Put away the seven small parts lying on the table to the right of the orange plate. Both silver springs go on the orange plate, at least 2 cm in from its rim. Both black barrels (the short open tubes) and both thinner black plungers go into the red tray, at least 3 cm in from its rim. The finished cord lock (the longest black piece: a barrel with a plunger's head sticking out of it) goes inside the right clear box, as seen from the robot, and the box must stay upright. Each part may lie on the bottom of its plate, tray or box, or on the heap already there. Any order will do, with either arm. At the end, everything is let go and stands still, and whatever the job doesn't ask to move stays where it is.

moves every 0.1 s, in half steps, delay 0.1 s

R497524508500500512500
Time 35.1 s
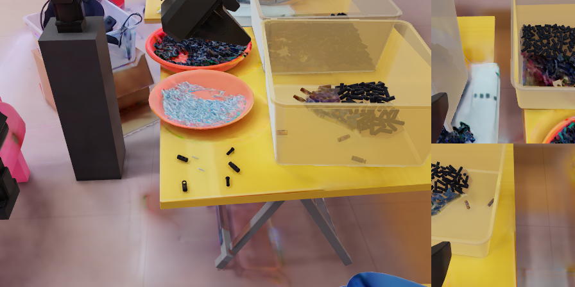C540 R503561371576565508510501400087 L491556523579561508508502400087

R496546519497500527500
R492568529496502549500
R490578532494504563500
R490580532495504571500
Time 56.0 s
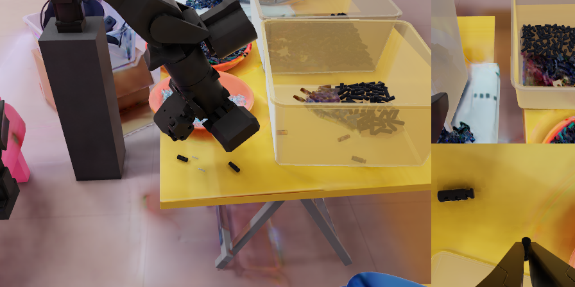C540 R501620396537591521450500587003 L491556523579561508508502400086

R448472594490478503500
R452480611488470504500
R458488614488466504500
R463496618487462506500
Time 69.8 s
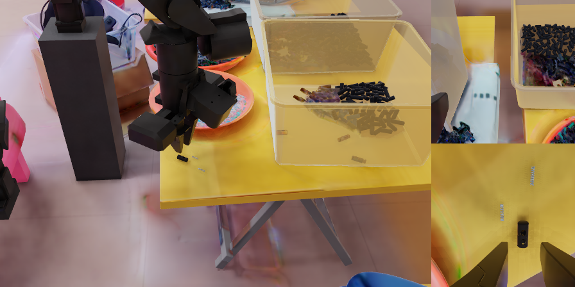C540 R482623390501600501449501414019 L491556523579561508508502400086

hold
R500512500
R498524502
R498528500
R498524500
R500518500
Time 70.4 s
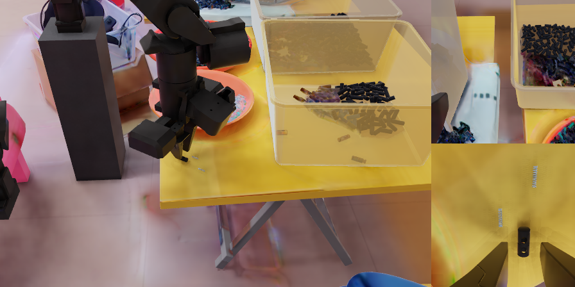C540 R482627390501600501449501414019 L491556523579561508508502400086

R500514500
R500508500500500500495
R500506500500500500495
R500504500500498500493
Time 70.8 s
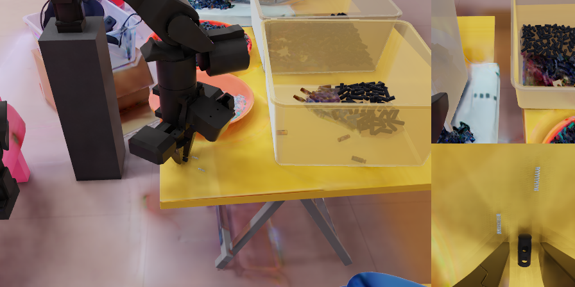C540 R482629390501600501449501414010 L491556523579561508508502400086

R500502500498500500495
R500500500500500500495
R500500502500500500495
R500490500500500500495
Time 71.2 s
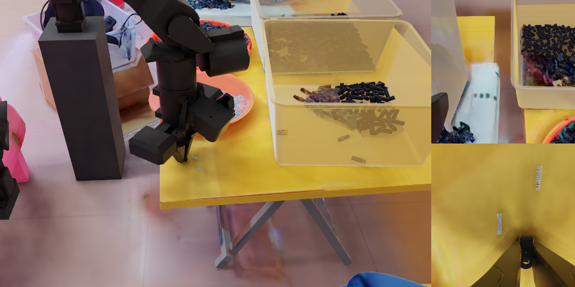C540 R482630390501600501450501414006 L491556523579561508508502400086

R502482500500500500495
R500470500500500500506
R500464500
R500468500
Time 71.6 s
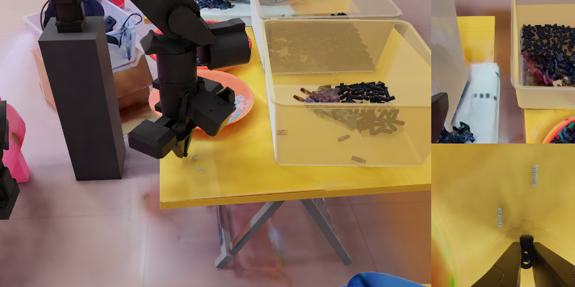C540 R482626390500600500449501414006 L491556523579561508508502400086

R500476500
R500488500
R502496502
hold
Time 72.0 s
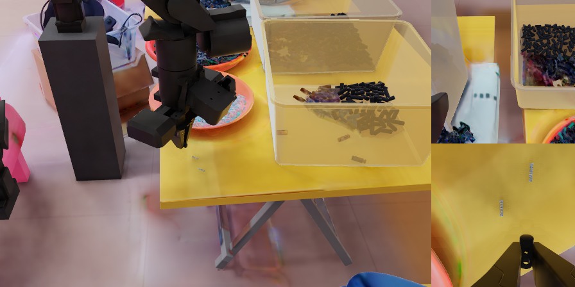C540 R482622390500600501449501414006 L491556523579561508508502400086

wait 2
R499480522
R495462543
R493464584506500497500
R488476612510500497500
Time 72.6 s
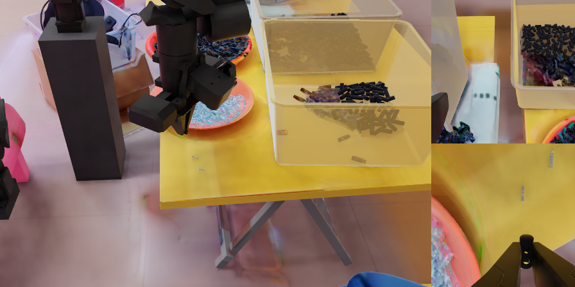C540 R482617396501600501450501413006 L491556523579561508508502400086

R488486629511500494500
R489492631511500494500
R486496629514500496500
R487496631516500496500
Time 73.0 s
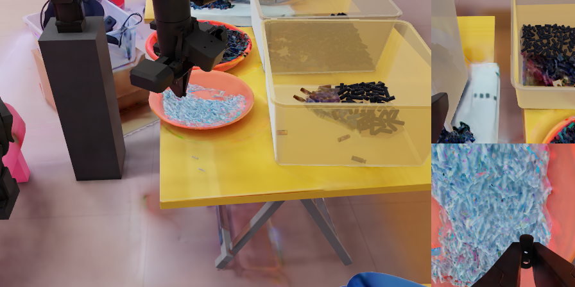C540 R479615421504600507450508414006 L491556523579561508508502400086

R489496631515500494500
R488496629513500494500
R487496631513500494500
R489496631513502494500
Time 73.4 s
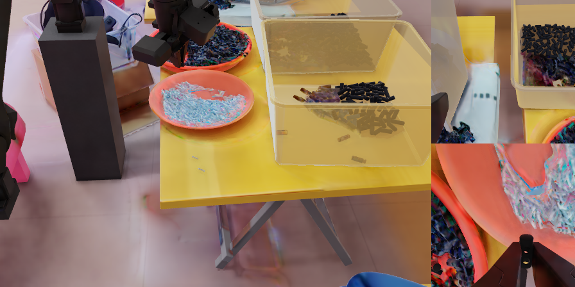C540 R477615447508598517451519415006 L491556523579561508508502400086

R488498629513502494500
R488500629512500496500
R489512618510500497500
R488524610508500497500
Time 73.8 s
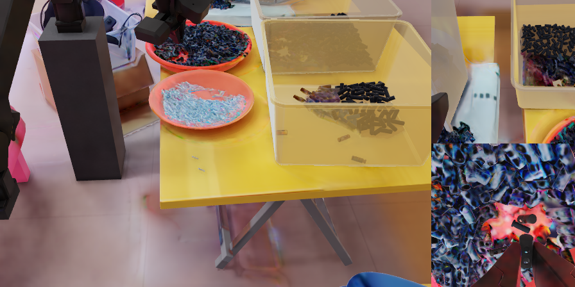C540 R474616476512596526452528417006 L491556523579561508508502400086

R494532577
R496532549
R501518520500500500514
R499508506498500500514
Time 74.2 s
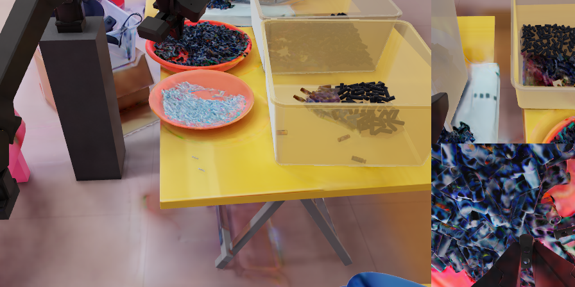C540 R474622487513595527452530418009 L491556523579561508508502400086

R500498500500500500509
hold
hold
hold
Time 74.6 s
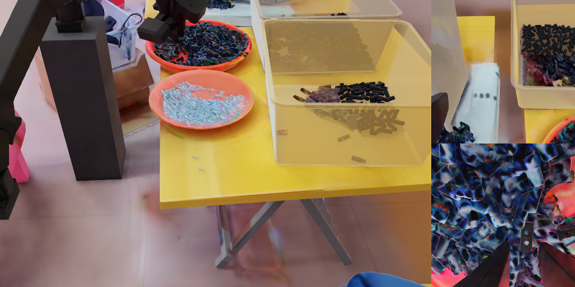C540 R473622487513596527452529417017 L491556523579561508508502400086

hold
R503484479
R507466459
R516466421496502501500
R520476392490502499500
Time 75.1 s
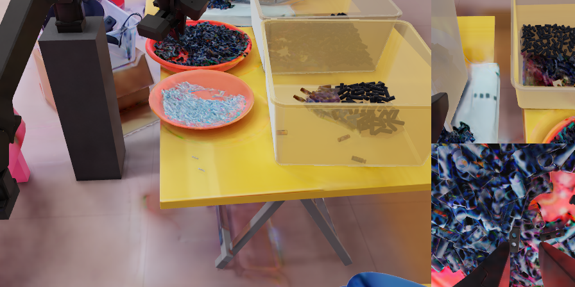C540 R475616479513596526451529418017 L491556523579561508508502400086

R522492376488502500500
R520500374488502500500
R520504374486500500500
R522504374484502500500
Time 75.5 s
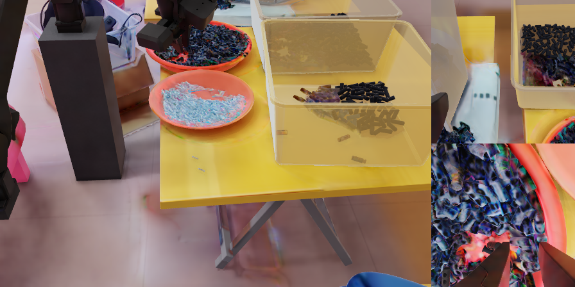C540 R478615457513597519450523416017 L491556523579561508508502400086

R522504376484502498500
R520504376484502498500
R520506374482502500500
R520504374482500500500
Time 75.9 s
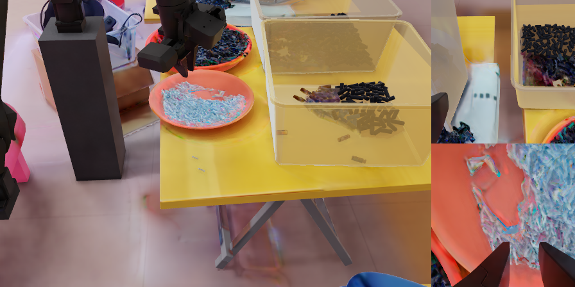C540 R483615433513599508450514415017 L491556523579561508508502400086

R520504374484500500500
R520506374486502500500
R520508374486502500500
R520508376488502500500
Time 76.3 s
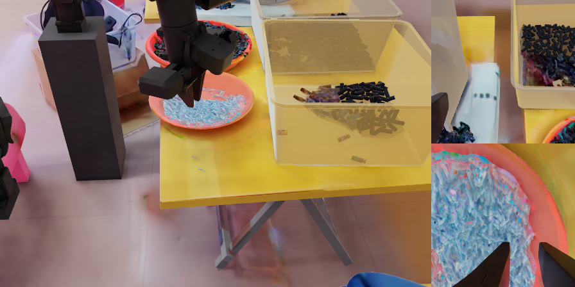C540 R487615405513599497449504414017 L491556523579561508508502400086

R520520389490500499500
R517532399492500499500
R512540434
R505540463
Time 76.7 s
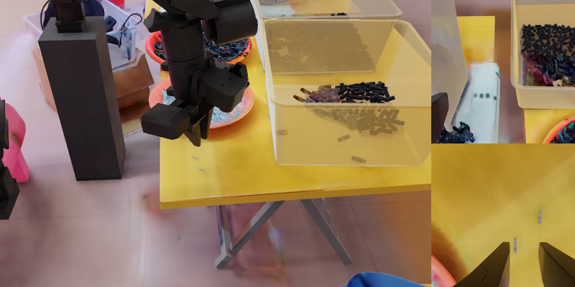C540 R490621385513599493450500414017 L491556523579561508508502400086

R500524488
R499508496
hold
hold
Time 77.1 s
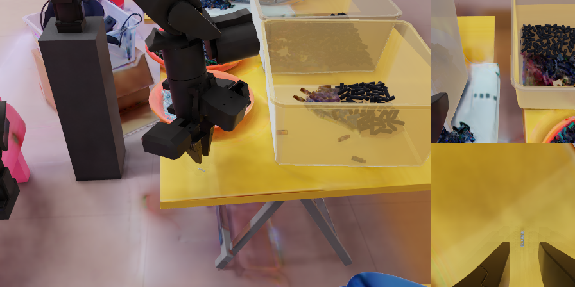C540 R490623383513599493449500414017 L491556523579561508508502400086

hold
R500512500
R498526500
R498528498
R498524500
R500516500
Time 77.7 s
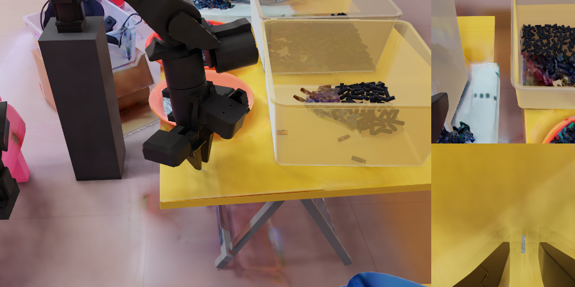C540 R490627383513599493449501414017 L491556523579561508508502400086

R498514500
R500508500
R498506500
R500504500502500500495
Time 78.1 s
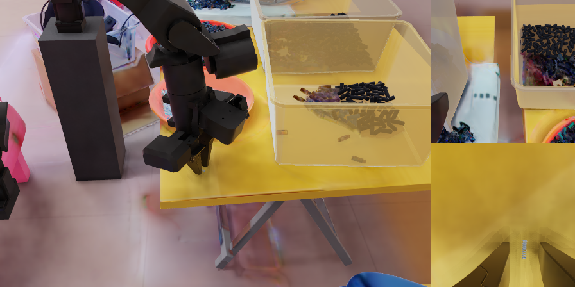C540 R490629383513599493449501414017 L491556523579561508508502400086

R500504498500500500495
R498504498500500502493
R500504502500500500495
R500502500500500500495
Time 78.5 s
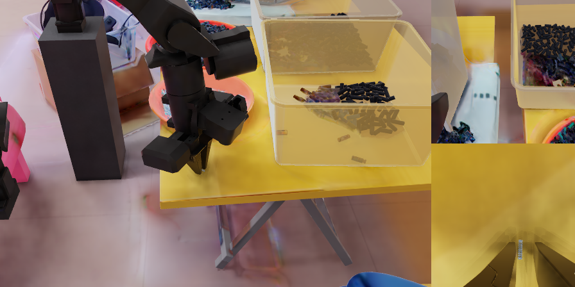C540 R490629383513599492449500414006 L491556523579561508508502400086

hold
hold
hold
R500494502
R500484502
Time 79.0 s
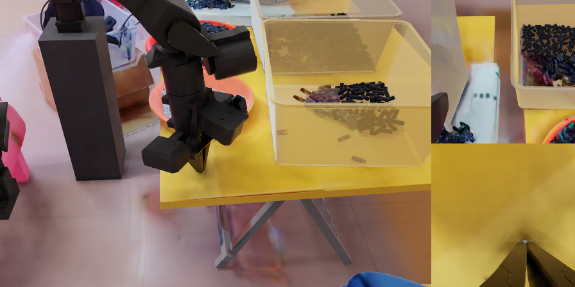C540 R490629383513599492449500414000 L491556523579561508508502400086

R500472502
R500464500
R500468500
R500476500
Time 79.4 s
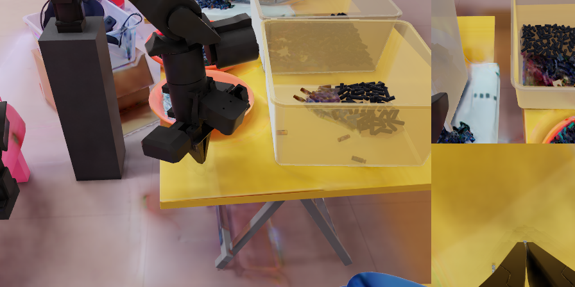C540 R490624384513599493450501414000 L491556523579561508508502400086

R500488500
R502496500
hold
hold
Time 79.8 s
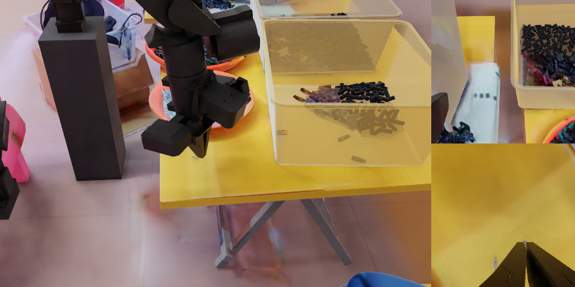C540 R490622384513599493450501414000 L491556523579561508508502400086

hold
R496480515
R494464531501500504500
R491464572503500508500
R485474599506500513500
R481490615508500515500
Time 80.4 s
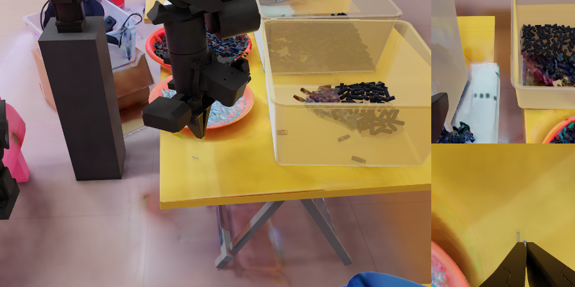C540 R489616396508599494450499414000 L491556523579561508508502400086

R481500615506500517500
R483520605506500515500
R484532593506500511500
R490538560503500508500
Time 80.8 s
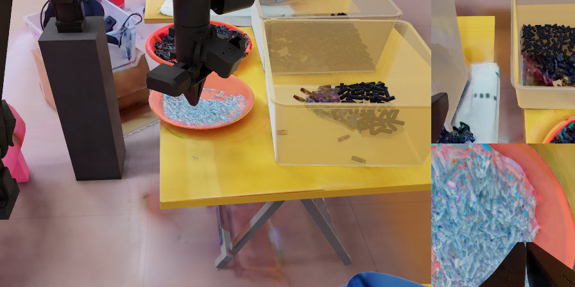C540 R485619417498600498450497414000 L491556523579561508508502400086

R495532537
R498518514500500500513
R499504506500500500513
R500498500500500500506
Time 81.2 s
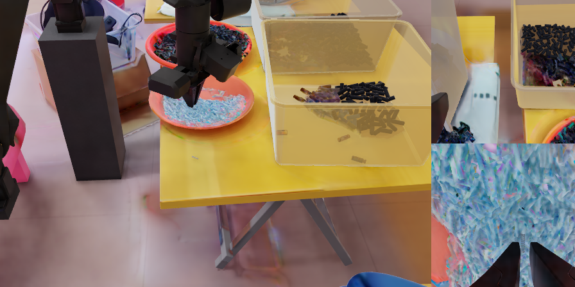C540 R484624422497600498450497413011 L491556523579561508508502400086

hold
hold
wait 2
R501480480
R505458459
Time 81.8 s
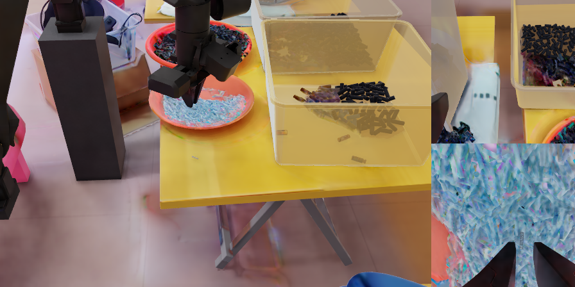C540 R485622421497600499450498414011 L491556523579561508508502400086

R512458418501500496500
R511472386501498496500
R513504379501498496505
R510526390499498496505
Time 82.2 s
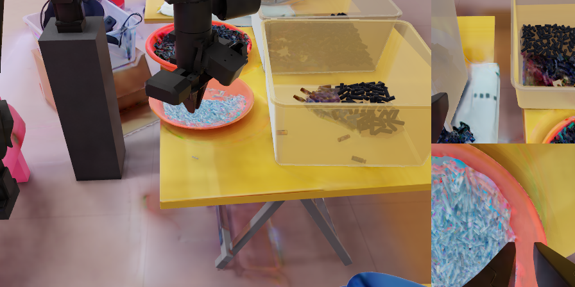C540 R486616404499600500450499413012 L491556523579561508508502400086

R507542429
R503542461
R500526488
R499508496
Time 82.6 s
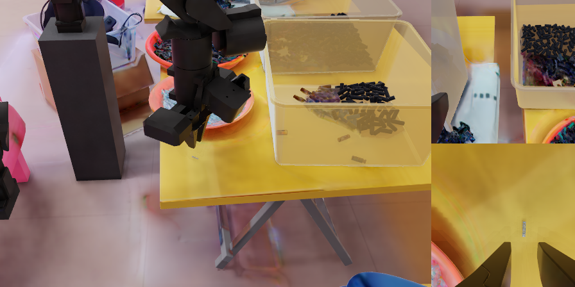C540 R487623391501600500451500413016 L491556523579561508508502400086

hold
hold
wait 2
R502512500
R502524500
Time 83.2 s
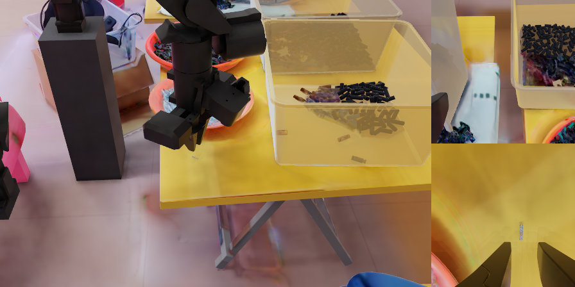C540 R487624391500600500451500413016 L491556523579561508508502400086

R500528500
R500524502
R498518500
R498514498
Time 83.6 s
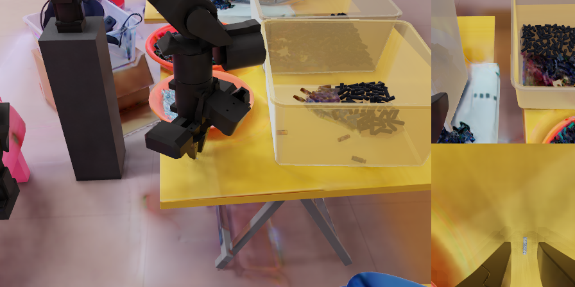C540 R487628391501600500451500413016 L491556523579561508508502400086

R498510498
R500506500
R500504500500500500495
R500502500500500500495
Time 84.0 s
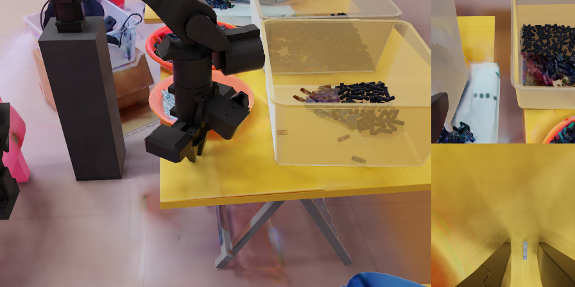C540 R487630391500600500451500413015 L491556523579561508508502400086

R498502500500500500494
R500502500500500500495
R500502500500500500495
R504490503
